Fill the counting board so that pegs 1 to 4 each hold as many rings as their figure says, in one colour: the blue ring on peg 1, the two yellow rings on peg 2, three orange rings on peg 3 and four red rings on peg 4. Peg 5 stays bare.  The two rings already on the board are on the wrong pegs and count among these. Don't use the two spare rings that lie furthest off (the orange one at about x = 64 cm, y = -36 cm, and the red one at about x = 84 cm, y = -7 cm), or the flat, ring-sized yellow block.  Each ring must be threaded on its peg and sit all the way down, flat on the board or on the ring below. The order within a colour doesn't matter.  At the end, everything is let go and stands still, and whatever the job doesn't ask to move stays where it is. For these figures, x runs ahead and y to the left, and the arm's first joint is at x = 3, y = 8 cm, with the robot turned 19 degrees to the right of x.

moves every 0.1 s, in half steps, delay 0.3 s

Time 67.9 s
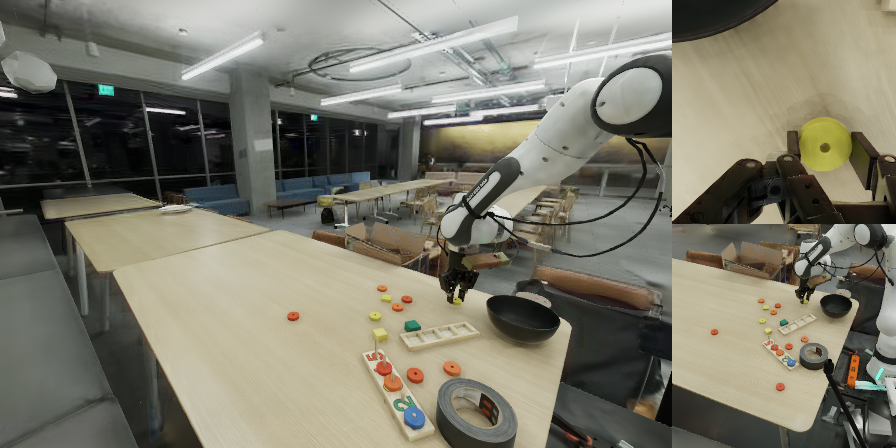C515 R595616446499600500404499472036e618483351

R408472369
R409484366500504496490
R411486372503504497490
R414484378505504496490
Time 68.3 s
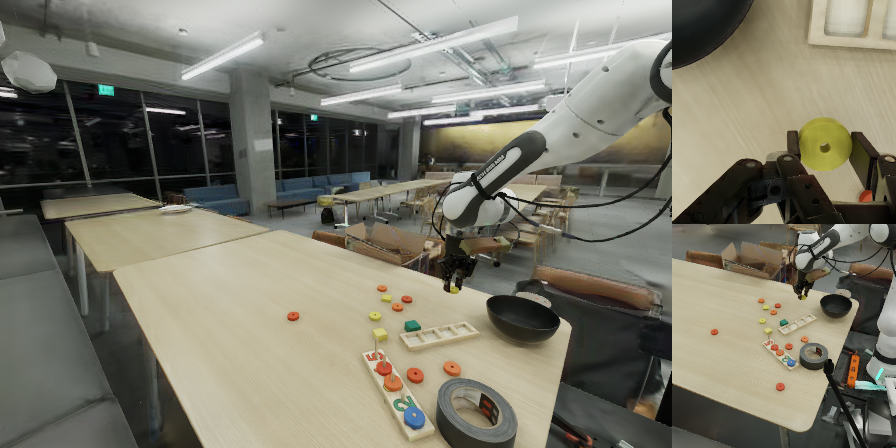C515 R585604435498600499404498471036e622477339

R413482382506504498490
R411482383506504500490
R410482385506504500490
R408484384506506500490
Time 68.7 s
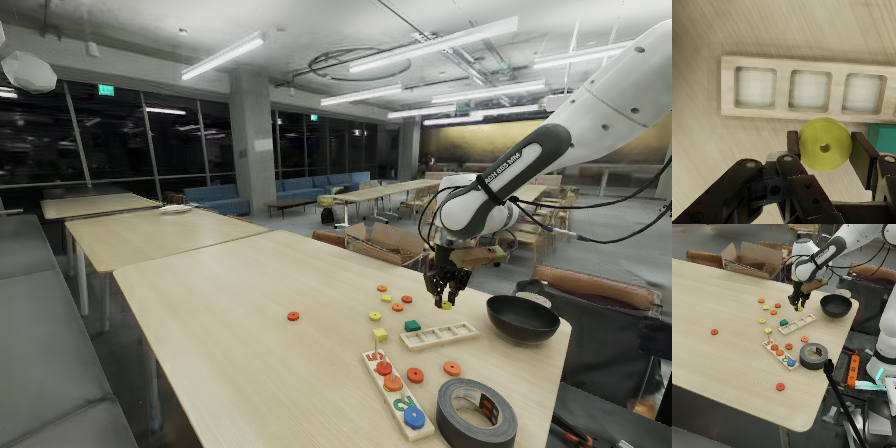C515 R570604414500600497404499470036e623475329

R406484385506506500490
R403484384504506500490
R403484384505504502490
R401486383503506503490
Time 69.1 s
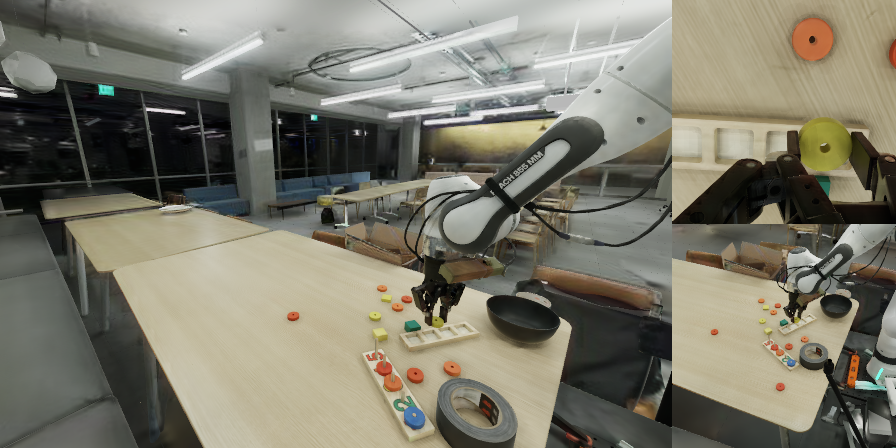C515 R557604395501600498405500470036e624473322

R401488385503506503490
R403490388502506504490
R415510407502506504490
R423530423500506504490
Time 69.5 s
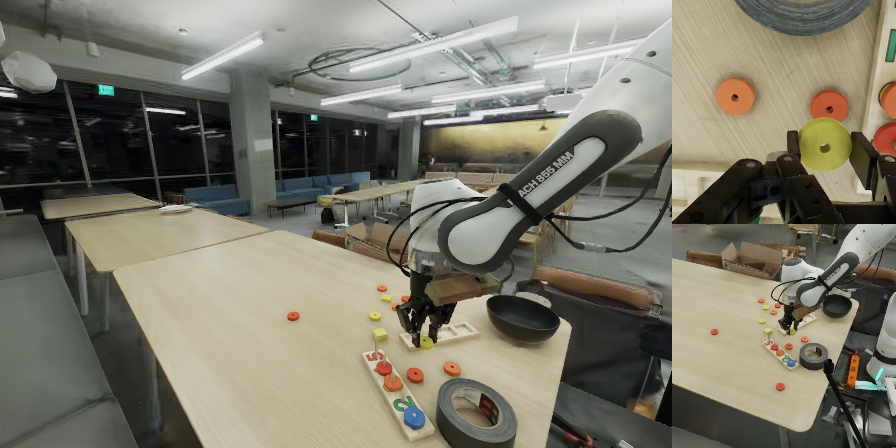C515 R544604376502600499405502470036e624473318

R444548454499506503490
R461562477499506503490
R472554494499506503490
R476542503
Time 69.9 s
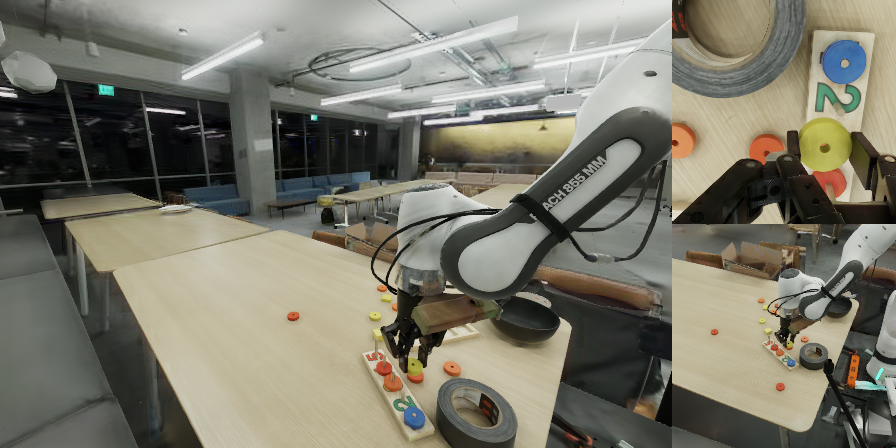C515 R534605361501600501405501470036e621473316

R478524505
R479510506
R480502508
R480498510
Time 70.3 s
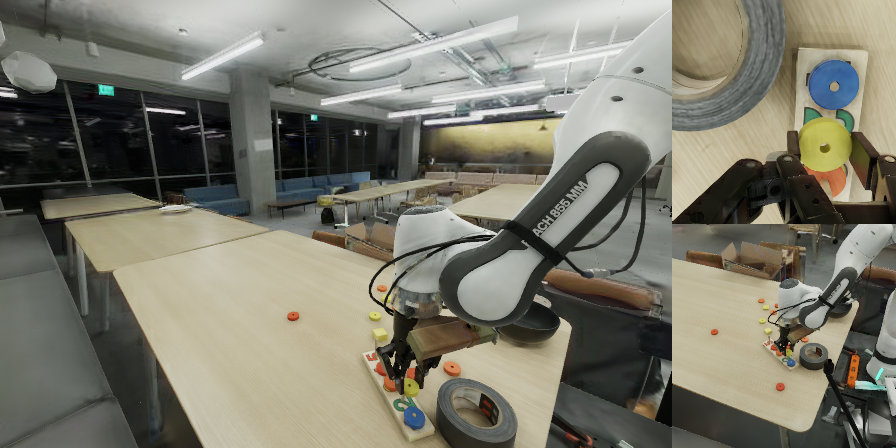C515 R532614358500600499404500471036e616474320

R480498510
R480500510
R482502509
R483502507
R483502507
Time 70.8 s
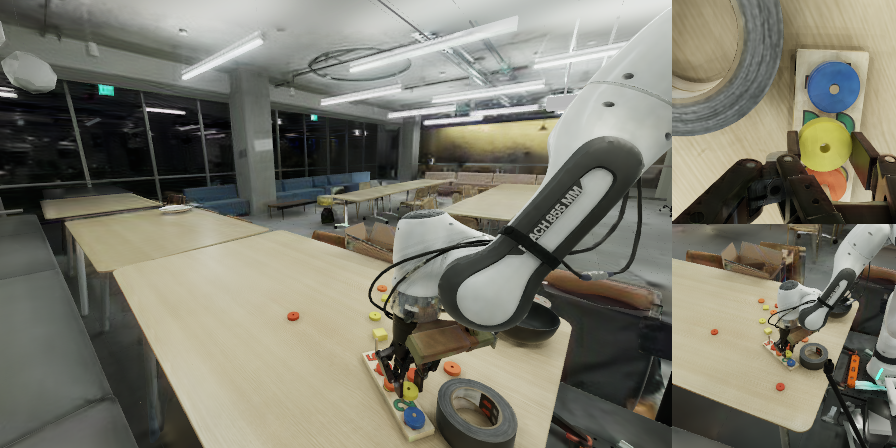C515 R532615358500600499404500471036e615475322

R483502507
R483502507
R483502507
R485502506
